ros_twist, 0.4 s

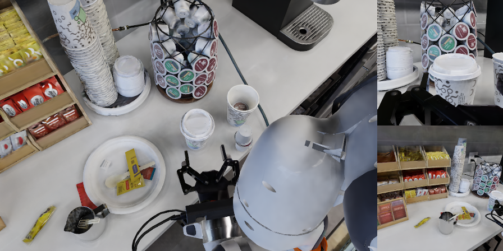R 483 27 128, 86 -50 7, -50 -86 -4, 88. Camera 294 238 805, 35 -29 -89, -65 -76 0

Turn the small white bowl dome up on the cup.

finished: true
